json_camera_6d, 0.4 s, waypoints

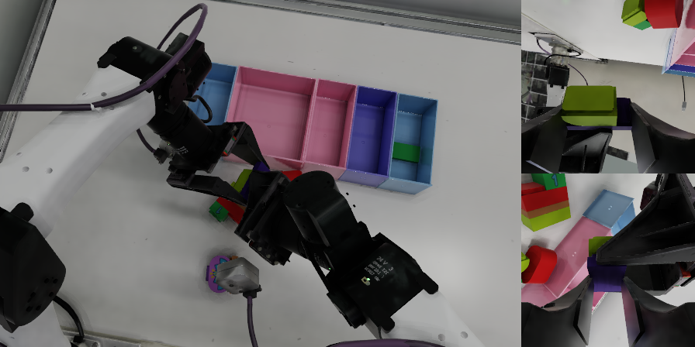R -2 21 593, -64 -20 74, -54 -58 -62, 31. L -18 13 607, 54 58 61, 44 -81 39, 63. Camera 746, 0 -25 -97
{"right": {"position": [-0.002, 0.021, 0.593], "rotation": [-0.553, 0.792, -0.258, -0.537, -0.576, -0.617], "gripper": 0.031}, "left": {"position": [-0.018, 0.013, 0.607], "rotation": [-0.724, -0.054, 0.688, 0.435, -0.810, 0.394], "gripper": 0.063}}

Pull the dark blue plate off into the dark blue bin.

{"right": {"position": [-0.003, 0.022, 0.593], "rotation": [-0.545, 0.795, -0.268, -0.539, -0.576, -0.614], "gripper": 0.000}, "left": {"position": [-0.018, 0.013, 0.607], "rotation": [-0.727, -0.053, 0.685, 0.434, -0.808, 0.398], "gripper": 0.088}}
